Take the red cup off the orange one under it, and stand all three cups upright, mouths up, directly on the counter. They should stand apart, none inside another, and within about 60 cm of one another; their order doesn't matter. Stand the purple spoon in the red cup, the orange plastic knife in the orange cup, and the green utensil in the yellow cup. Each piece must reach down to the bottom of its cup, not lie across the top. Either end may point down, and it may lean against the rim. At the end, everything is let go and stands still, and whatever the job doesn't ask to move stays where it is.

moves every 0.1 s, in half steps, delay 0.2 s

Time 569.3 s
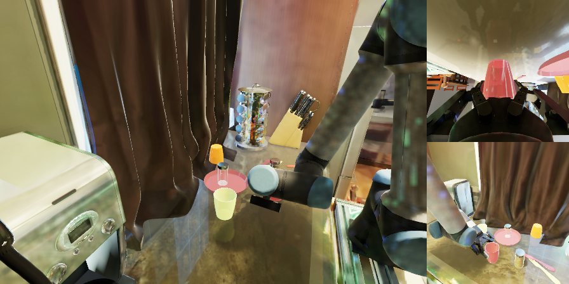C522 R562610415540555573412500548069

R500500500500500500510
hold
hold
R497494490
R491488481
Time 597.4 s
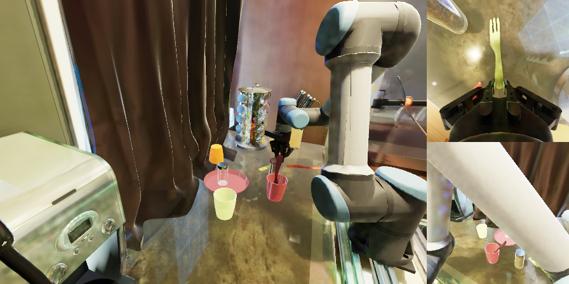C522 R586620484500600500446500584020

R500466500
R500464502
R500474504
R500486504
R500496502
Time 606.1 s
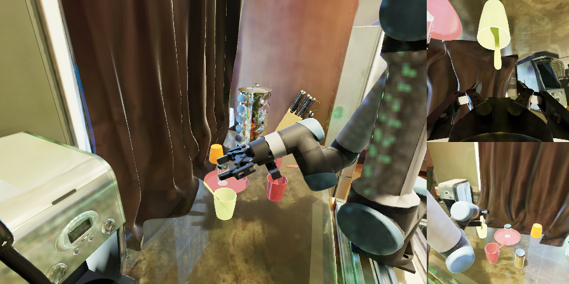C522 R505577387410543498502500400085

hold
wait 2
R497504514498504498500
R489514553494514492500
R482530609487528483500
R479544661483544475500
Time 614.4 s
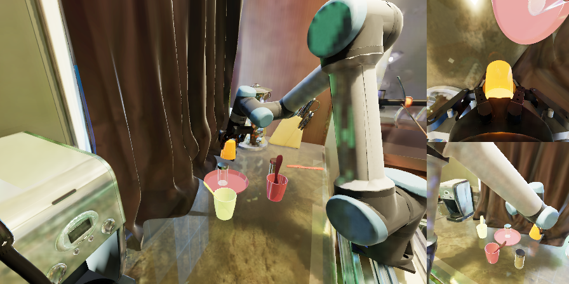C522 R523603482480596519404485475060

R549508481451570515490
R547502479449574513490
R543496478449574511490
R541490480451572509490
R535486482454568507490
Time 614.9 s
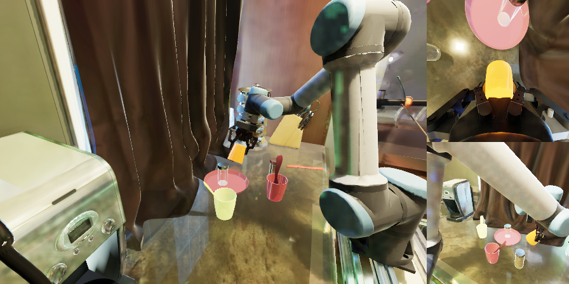C522 R535606477473596494410477538060

R531484484456562506490
R525484485460556506490
R521484489466546504490
R516486493476534503490
R510490497484520501490
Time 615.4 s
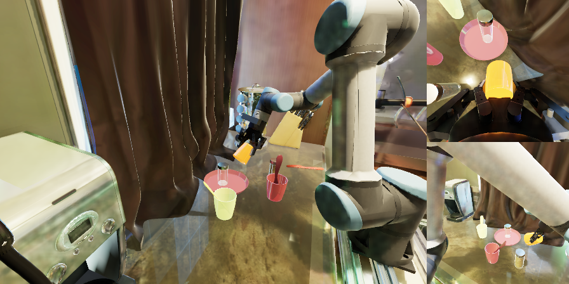C522 R542603472461589477441495580060

R504494500494510500490
hold
hold
hold
hold
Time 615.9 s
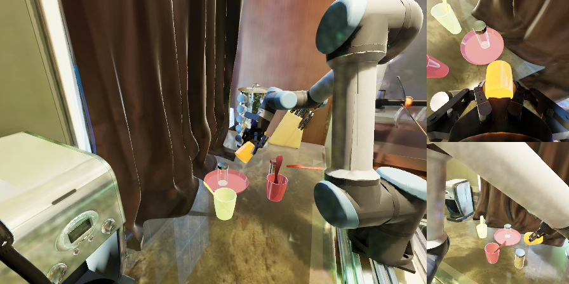C522 R543602472459587475448501586060

R498506500493500514490
R498512500484500527490
R498518500478500537490
R498520500478500537490
R498522500478500537490
R498522500478500537490
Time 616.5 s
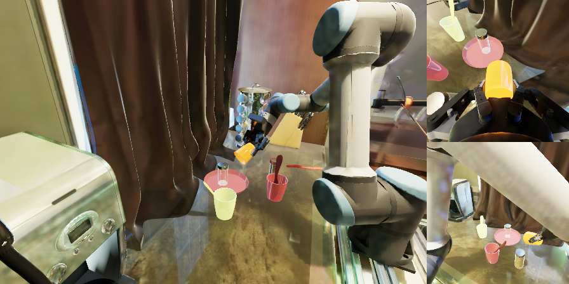C522 R543604472445576467448500586060

R500524502478500537490
R500524502478500535490
R500526502478500535490
R500526502480500533490
R500520502487500523490
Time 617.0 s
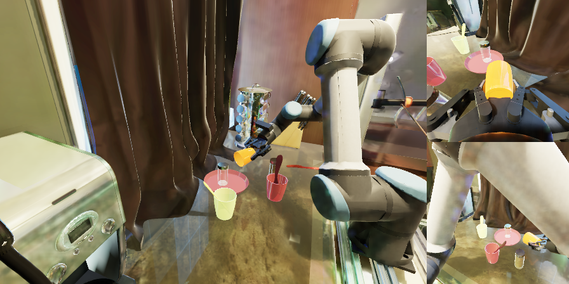C522 R542609471425548454448500585060

R500518502487500521490
R500516502485500523490
R500518502485500525490
R500514502491500514490
R500512502
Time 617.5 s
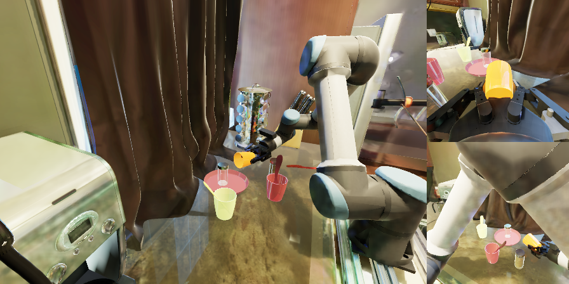C522 R542613471418528450448500585060

R502506502500500500525
R502502502500500500525
R502500500500500500525
R500500500500500500518
R500500500500500500505
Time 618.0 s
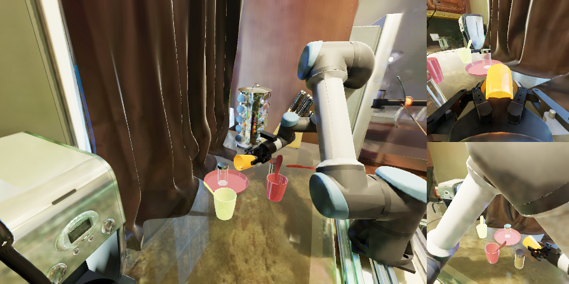C522 R542614471417523449448500585080

hold
R500502500509500486500
R498504500518500473500
R496504498522500463500
R494502496522500463500
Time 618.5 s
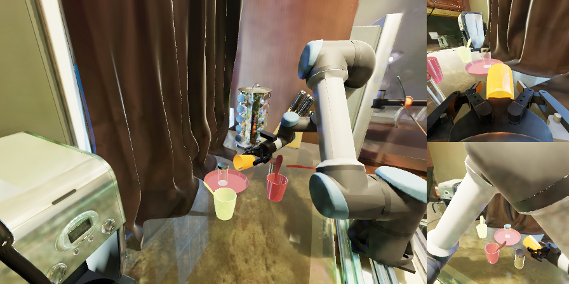C522 R542614471418529450448500585085

R494502494520500463500
R494502494522500463500
R494502496522500465500
R494502496522500465500
R494502494520500463500
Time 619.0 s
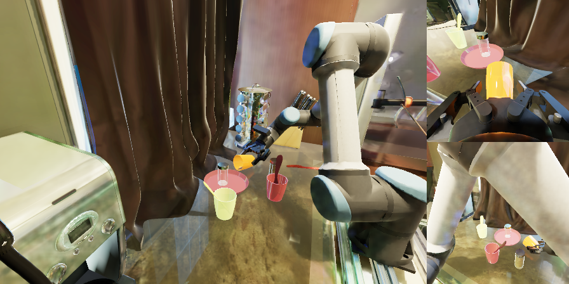C522 R541615471433562459448500585085

R494502494520500463500
R494502494522500463500
R496502496522500467500
R496502494513500477500
R498502496511500479500
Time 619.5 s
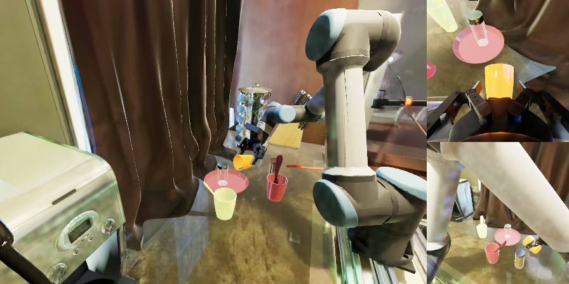C522 R540615471455585473448500586085

R496502496513500477500
R496500498515500477500
R496500496515500477500
R498500496515500475500
R498502494513500477500
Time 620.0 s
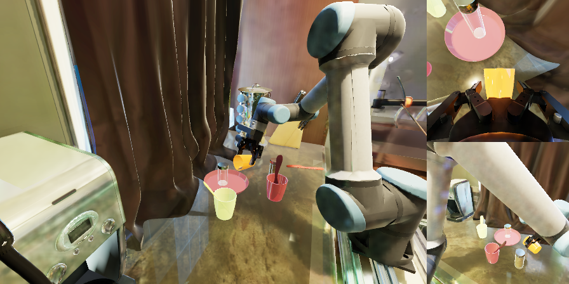C522 R540616470469593481448500586085

R498502496513500477500
R496502496513500475500
R496500496515500475500
R498498498518500473500
R500500500520498469500
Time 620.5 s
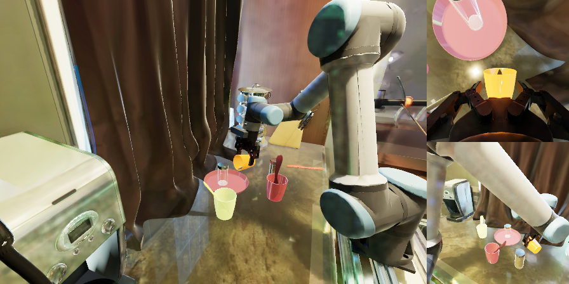C522 R539616470488599492449501586085

R500500500522498463500
R500502500522500463500
R500502502522500465500
R502502502522500465500
R502502502522500463500
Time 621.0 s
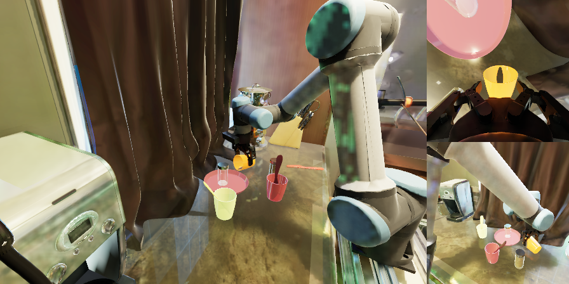C522 R540616470517598510448500586085

R500502502522500463500
R498504502513500477500
R498504500505500490500
hold
hold
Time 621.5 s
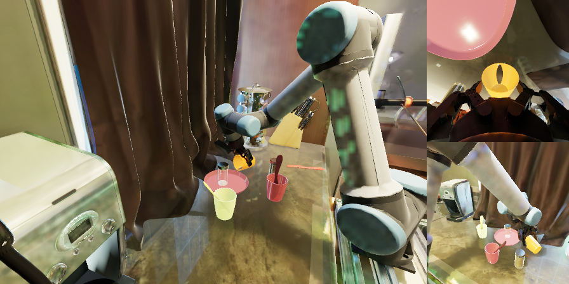C522 R540616470538590523448500586085

hold
hold
hold
hold
hold
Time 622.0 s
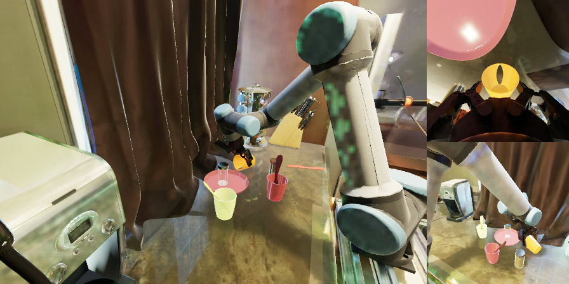C522 R540616470538590522448501586085

R496502498
R492504496
R492502496
hold
R500500500500500500460
R500498500500500500460
R500498500500500500460
R500496500500500500460
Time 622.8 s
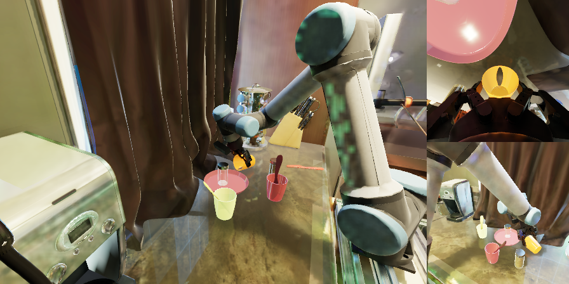C522 R539616470538590522448501586068

R500496500500500502460
R500494500500500502460
R502484502493500516490
R504476502484500527490
R506470502478500539490
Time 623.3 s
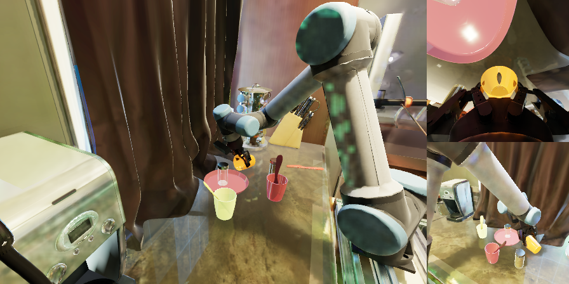C522 R539616470536591521448500586068

R506472500476500539490
R506474500476500539490
R506476500478500539490
R506482500478500539490
R506484500478500539490
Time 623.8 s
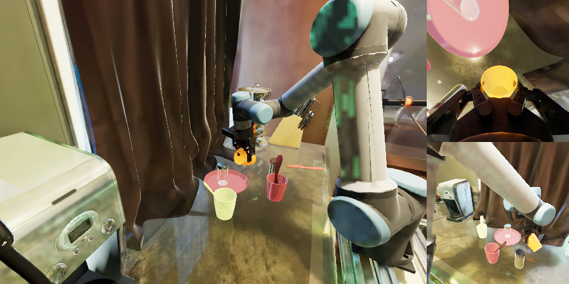C522 R539610470506600503448500586068

R506488500476500537490
R506488500476500537490
R506490500476500539490
R504490502478500539490
R504492504478500539490
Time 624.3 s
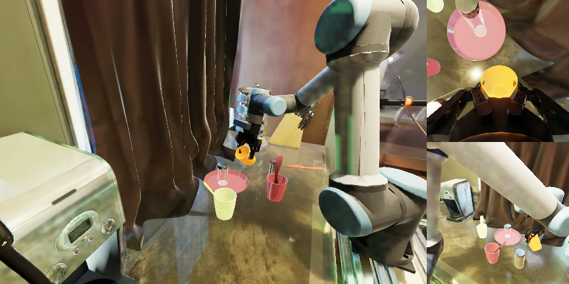C522 R540607470476596484448501585068

R504496504478500539490
R506500504478502539490
R506504502478502539490
R506508504476500537490
R506508504476500539490
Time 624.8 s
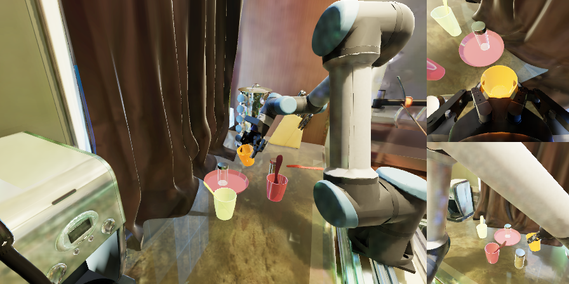C522 R541606471448579469448500586068

R506510504478500539490
R506512504478502539490
R504512504487500523490
R502512504493500510490
R500506502500500500517
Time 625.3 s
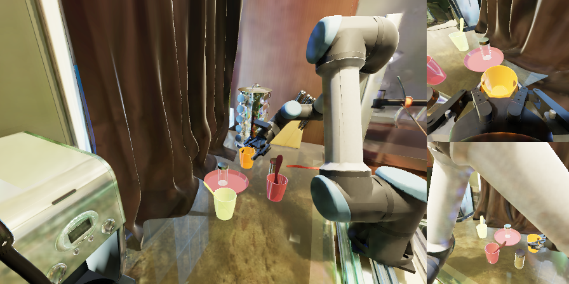C522 R542609471429555456448500585068

R500502502500500500517
R500500502500500500517
R500500500500500500511
hold
hold
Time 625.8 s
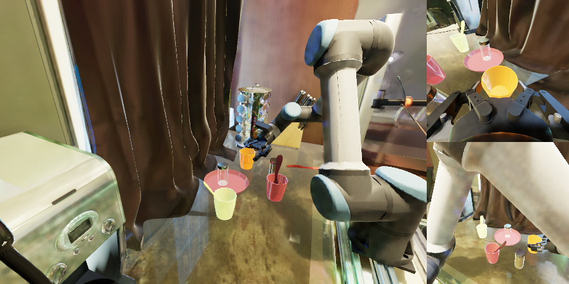C522 R542610472429555456448501585085

R510492505
R517486511
R523480515
R523480515
R525480515
R525480515
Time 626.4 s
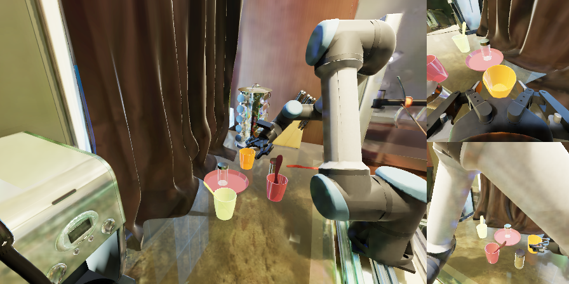C522 R545608473429555456448501585085

R525478515
R523476515
R523474515
R521474515
R523474515
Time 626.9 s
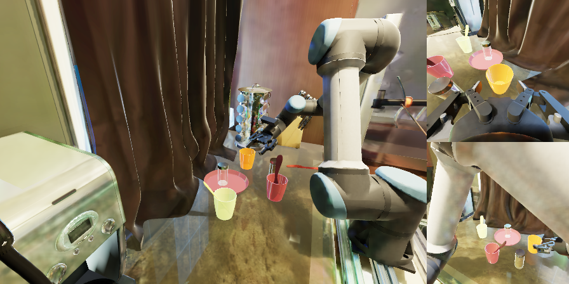C522 R551603477429554456448501585085

R515484511
R508492504
R502496502
R502496502
hold
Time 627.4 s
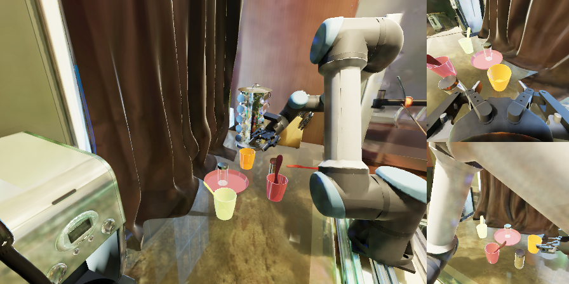C522 R553600478429555456448501585085

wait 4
R504504496500500498500
R517512487499500488500
R535526476498498472500
R556538467498498456500
R574546462499502444500
R592548463502508434500
R608546470506514426500
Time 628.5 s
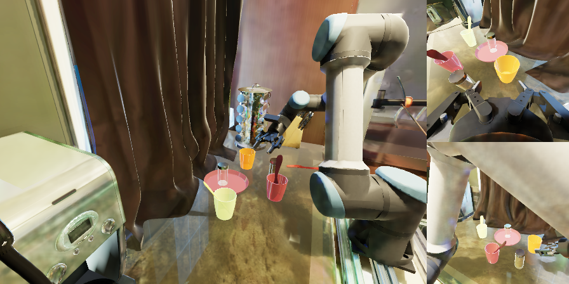C522 R563606473444570455449514585085

R621540479512520421500
R629528487518528419500
R630512495522534419500
R626496501528538423500
R618482502532540432500
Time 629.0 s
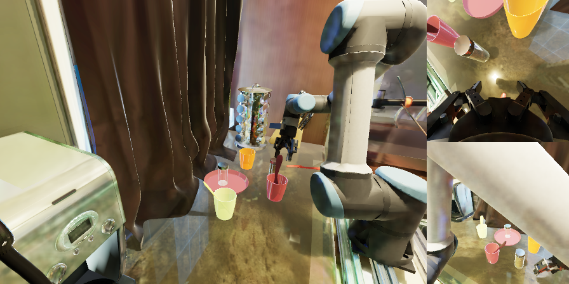C522 R588613470486594468476528593085

R604472502533538442500
R586468501531532452500
R564472500524524465500
R538482498515516479500
R514494497506508492500
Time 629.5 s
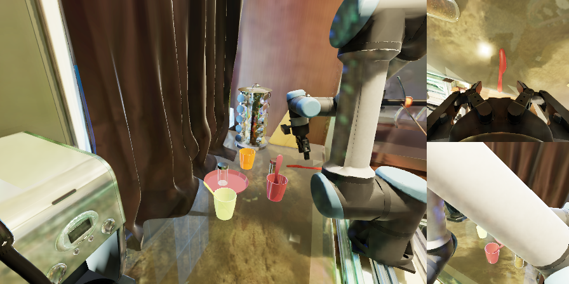C522 R614607471530595492516504599085

R502502496
R498504496
R498504496
R498504496
R498504496
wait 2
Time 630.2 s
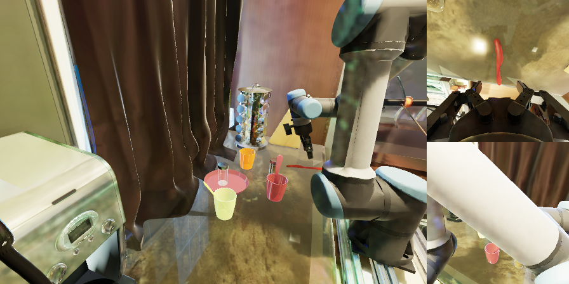C522 R616606471533594493520500598085

hold
R502512498500498500460
R506522498500500500460
R510528499500500500460
R510526499500500500465
R510524497498500500481
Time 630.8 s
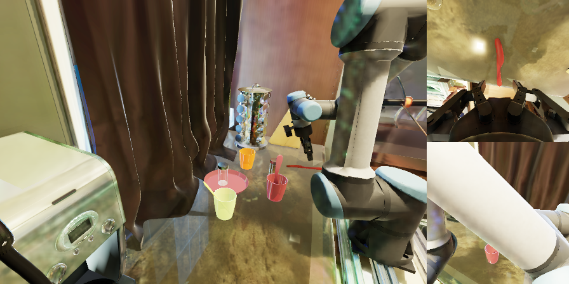C522 R617609470533594494519500598051

R508522496498500500491
R508518498
R508516498
R508516498
R506516498
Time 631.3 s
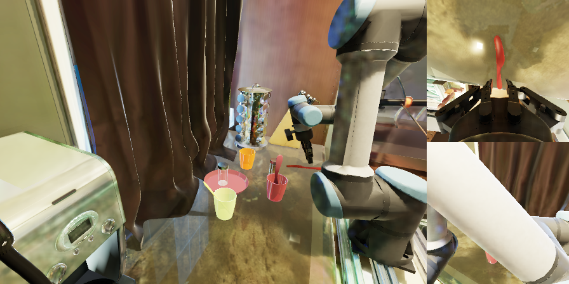C522 R618613470533594493519500598032

R506516498
R506514498
R506514496
R506512498
R506512498
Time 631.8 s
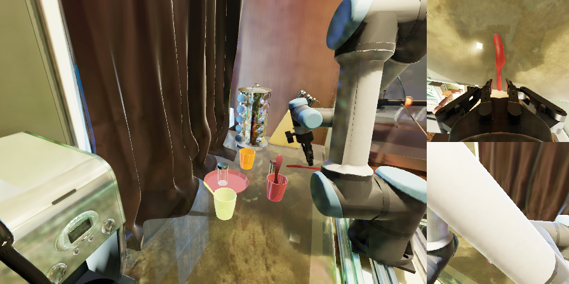C522 R619616470533594494519500598032

R506510498
R504510498
R504508498
R504508498
R504508498
